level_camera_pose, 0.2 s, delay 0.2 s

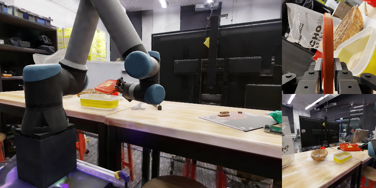R -111 79 840, -58 0 82, 41 86 29, 12. Camera 211, 0 12 99, 100 -1 0
R472520460442500582541586529012

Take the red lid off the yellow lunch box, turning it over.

R487513438446500584583514553000
